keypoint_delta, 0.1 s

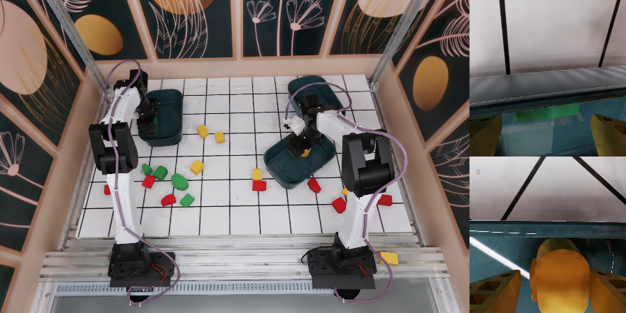R 220 920 563, -7 98 18, 79 -5 61, 53. L -340 909 679, -1 98 21, -8 -21 98, 74. Camera 956, -2 87 50, 100 2 0

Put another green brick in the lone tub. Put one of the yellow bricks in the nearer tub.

R474418487508500509503497500 L511427457508504490499497497
